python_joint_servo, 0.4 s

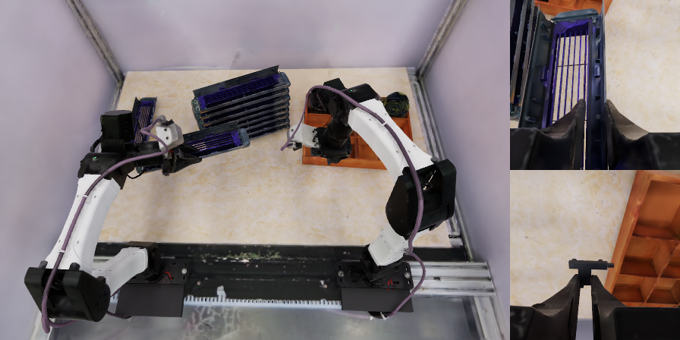R joints 22 93 85 -77 -9 -71, 280 -200 163, 0 20 -98, 100 5 1, 11. L joints -3 57 54 -39 60 47, 240 160 252, 32 -89 -33, -95 -29 -13, 18. Camera -184 -40 956, 48 6 -88, 3 -100 -6
right.servo_j([0.383, 1.623, 1.484, -1.341, -0.165, -1.240])
right.gripper.move(0.011)
left.servo_j([-0.045, 0.999, 0.938, -0.673, 1.056, 0.815])
left.gripper.move(0.018)

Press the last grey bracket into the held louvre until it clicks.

right.servo_j([0.500, 1.591, 1.483, -1.400, -0.145, -1.405])
right.gripper.move(0.005)
left.servo_j([-0.199, 1.070, 0.817, -0.463, 1.088, 0.831])
left.gripper.move(0.000)
